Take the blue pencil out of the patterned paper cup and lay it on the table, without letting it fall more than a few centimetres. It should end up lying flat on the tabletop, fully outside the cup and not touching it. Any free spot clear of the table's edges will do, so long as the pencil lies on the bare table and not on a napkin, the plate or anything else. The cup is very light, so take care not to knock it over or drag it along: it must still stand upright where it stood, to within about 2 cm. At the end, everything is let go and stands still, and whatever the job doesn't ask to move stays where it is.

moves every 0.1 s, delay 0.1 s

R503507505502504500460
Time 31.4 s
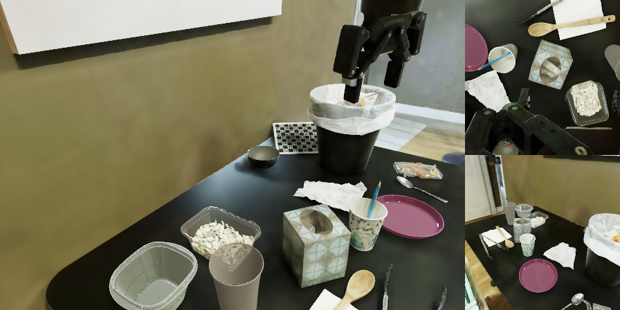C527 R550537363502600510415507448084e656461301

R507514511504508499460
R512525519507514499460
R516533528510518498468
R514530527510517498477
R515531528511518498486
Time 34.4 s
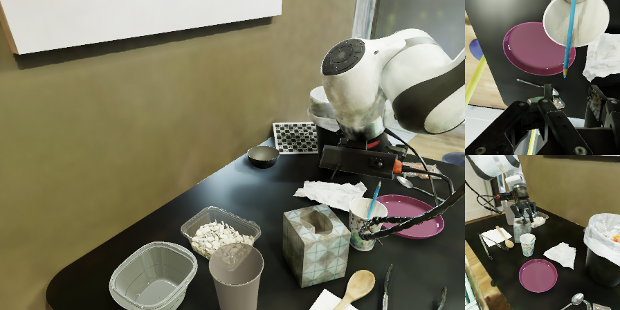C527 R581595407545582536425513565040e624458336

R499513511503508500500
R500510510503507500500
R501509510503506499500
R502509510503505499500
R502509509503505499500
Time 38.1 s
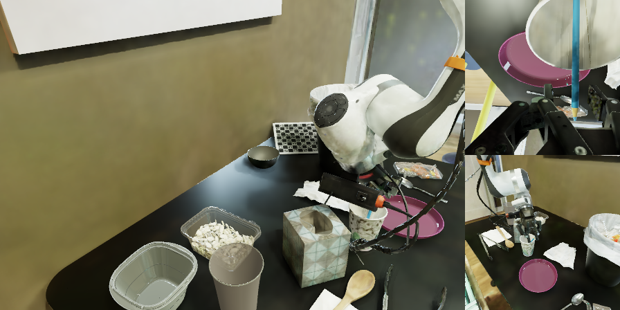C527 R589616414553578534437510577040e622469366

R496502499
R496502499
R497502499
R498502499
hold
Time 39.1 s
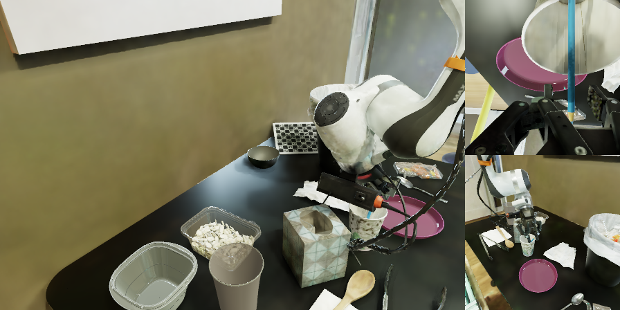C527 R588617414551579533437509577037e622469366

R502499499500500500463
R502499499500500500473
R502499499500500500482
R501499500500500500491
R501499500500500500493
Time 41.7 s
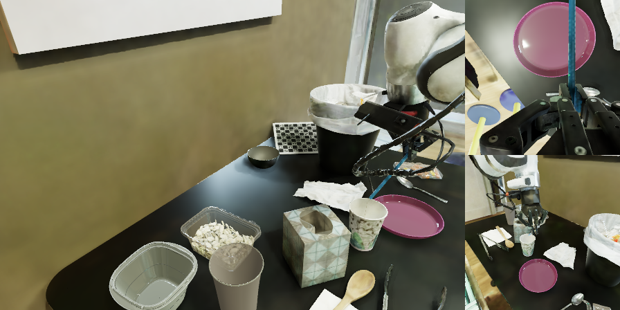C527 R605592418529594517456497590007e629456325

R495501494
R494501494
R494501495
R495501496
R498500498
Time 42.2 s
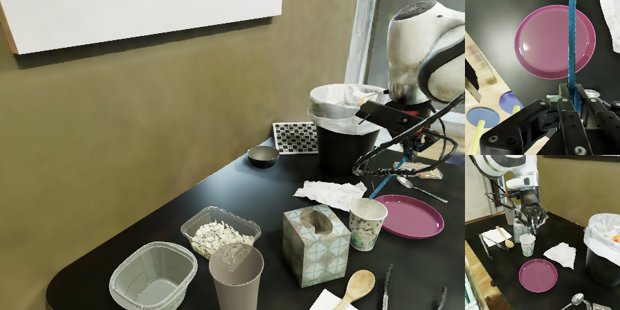C527 R604593417527595517455497589007e629456324

hold
hold
hold
hold
hold
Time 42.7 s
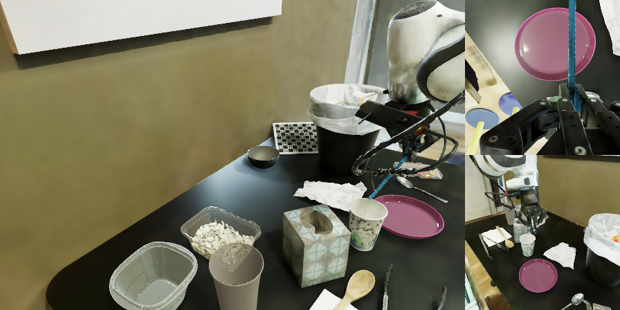C527 R604593416527595516455498589007e629456324

R488501503498503502493
R477501506497505506493
R463504510496507509493
R453507514496509511493
R449511516495509512493
R446516517494510513493
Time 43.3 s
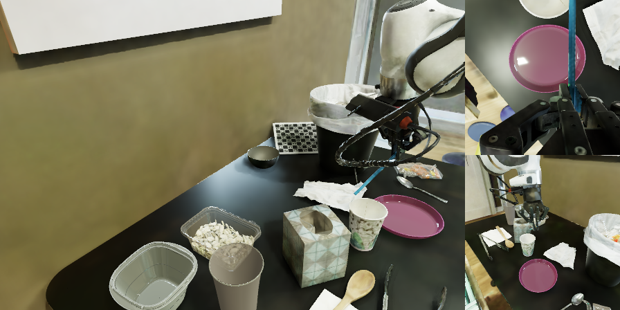C527 R594592418519597513461495592007e629456329

R445519518494511514493
R444521518495511514493
R443524519495511514493
R443527518495511514493
R444528518496511514493
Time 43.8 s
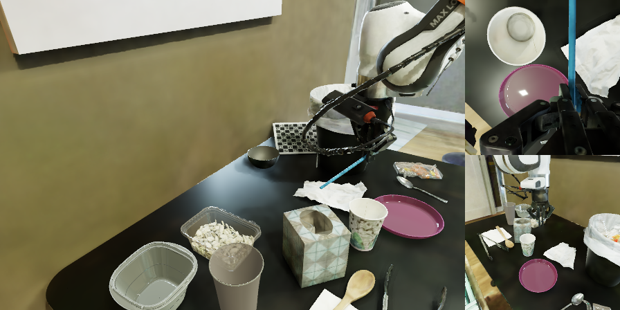C527 R578597422506600506471496596007e629459343

R444531518496511514493
R446533518496511514493
R447534518496510514493
R450537518496510514493
R452539518496510513493
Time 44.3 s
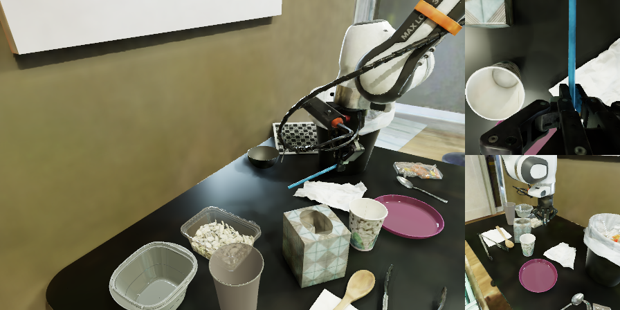C527 R562606426492600502481496598007e627465359

R453541517496510513493
R455543517496510512493
R457546516496510512493
R460547516497510511493
R463550514497509510493
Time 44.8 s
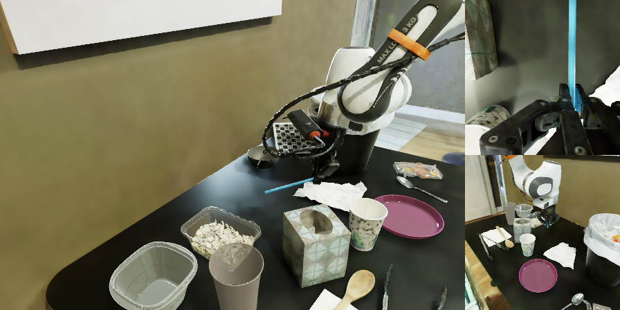C527 R550617429481598500488498599007e624474373

R466552513497508509493
R469550512498507507493
R476539511499506506493
R480535510499505504493
R484530509500505503493
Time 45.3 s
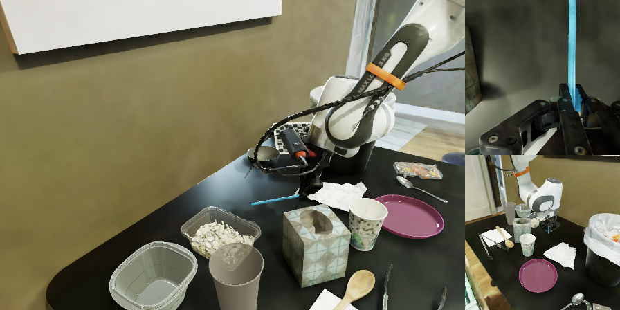C527 R542632431474597498493500600007e619486384

R486528508500504503493
R487526507500504502493
R488523506500504502493
R490521506500504502493
R491518505500504502493
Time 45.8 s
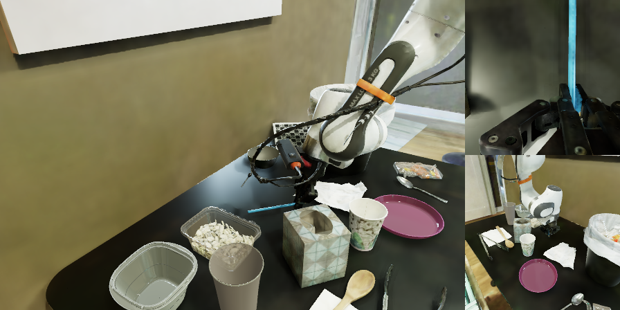C527 R540640432473596498494501600007e616492388

R492517505500504502493
R492517504500504502493
R492517504500503502493
R493515504500503502493
R493512504501503502493
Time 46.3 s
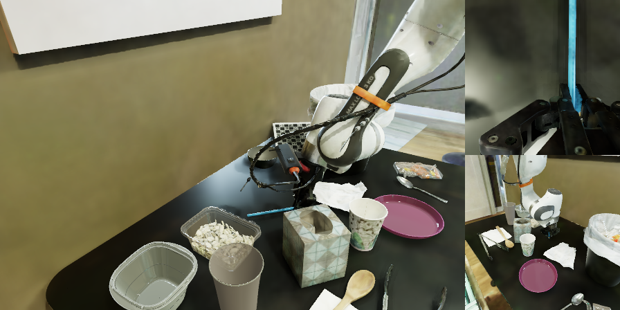C527 R539644432473596497494501600007e615495389

R493510504501503502493
R494508503501503502493
R494507503500503502493
R494507503500503502493
R495507502500503502493
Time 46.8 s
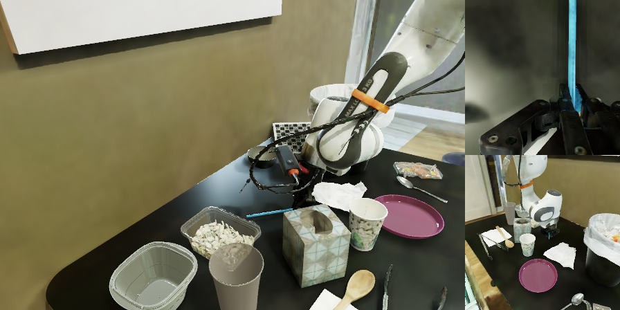C527 R539645433472596498495501600007e614496390

R496505501
R497503500
hold
hold
R500497500
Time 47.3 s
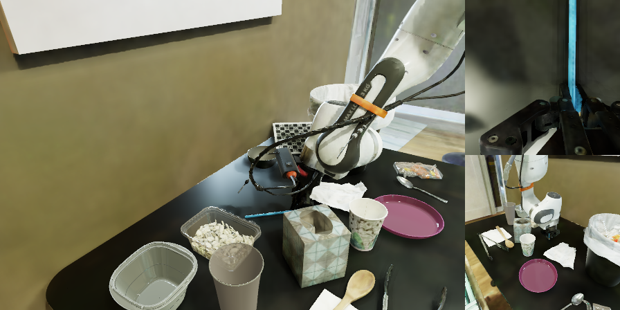C527 R538647434471596499498501600007e614498391

R500498500
R501498499
R501498499
R501498499
R501498499
R501498499
R501498499
R502498499500500499540
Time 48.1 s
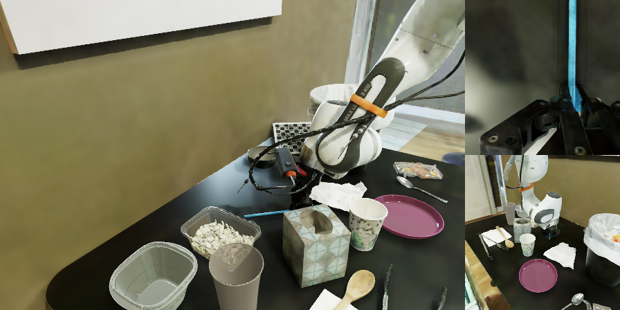C527 R537647434471596499497500600007e614498391

R502498499500500499540
R502498499500500499540
R502497499500500499540
R502490499500500499534
R503483499500500499525
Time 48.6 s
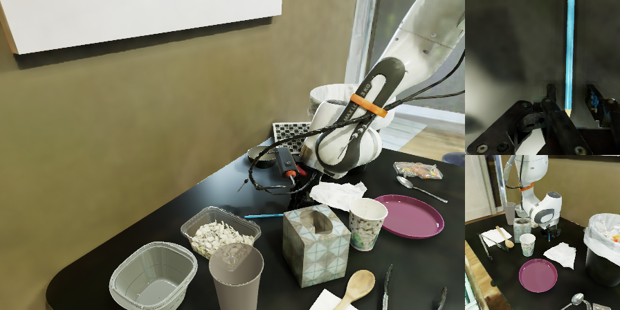C527 R537646434471596499498500600044e614497390

R505465497499499499516
R507449495499499499508
R510434494
R513426493
R514445492
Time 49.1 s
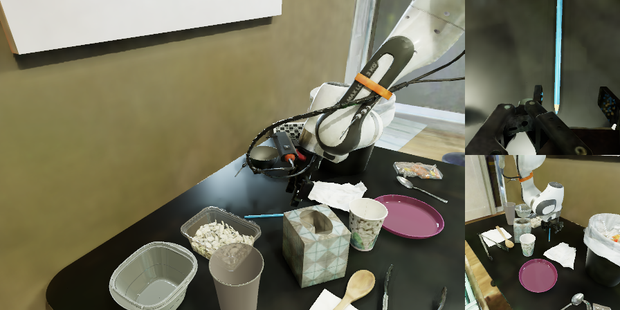C527 R536632436470595500497499600060e617490387

R513467490
R511488489
R507500490
R504504492
R503503495
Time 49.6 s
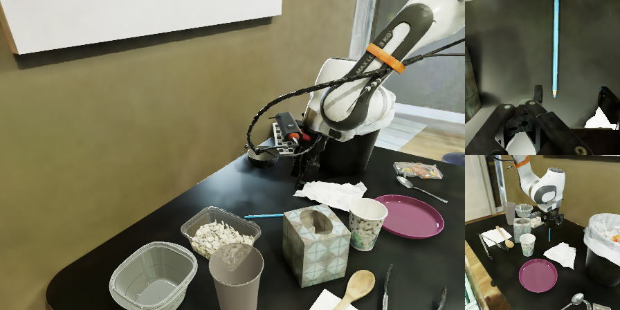C527 R539621434472596500498499600060e621481380

R501501497
hold
hold
hold
hold
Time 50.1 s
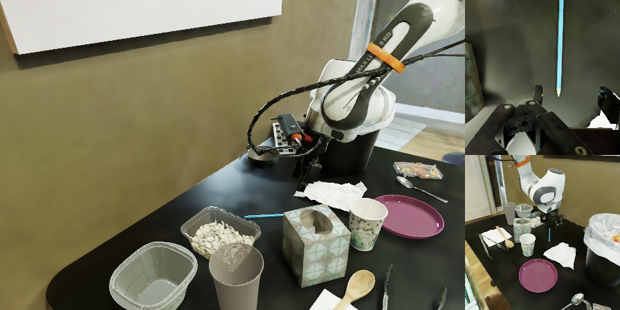C527 R539621433471596499497500600060e622481380

hold
hold
hold
hold
hold
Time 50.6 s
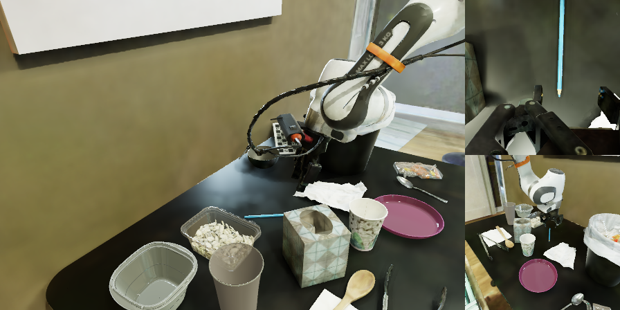C527 R539621433471596499497500600060e622481380

hold
hold
hold
hold
hold
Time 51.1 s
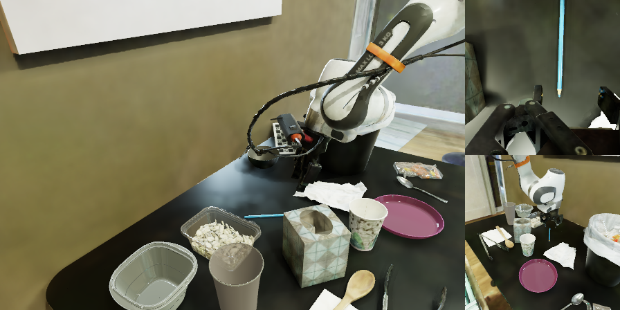C527 R539621433471596499497500600060e622481380

hold
hold
hold
hold
hold
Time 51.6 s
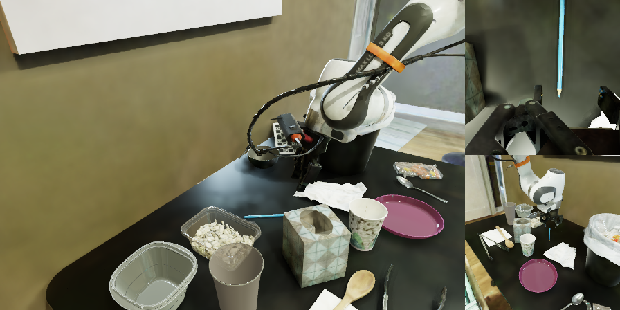C527 R539621433471596499497500600060e622481380

done
